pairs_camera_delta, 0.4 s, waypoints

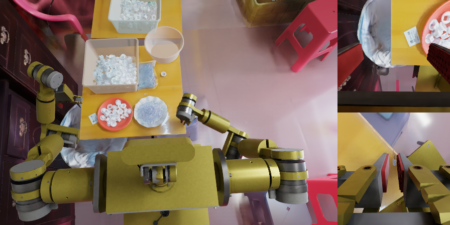R 86 53 1327, -1 33 95, 77 60 -20, 11. L -491 -31 1178, -2 35 94, 100 -6 5, 83. Camera 1286, 0 -33 -94

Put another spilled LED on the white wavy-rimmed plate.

R: position x=+0 y=+0 z=+0 grip=-11 | L: position x=+0 y=-2 z=-2
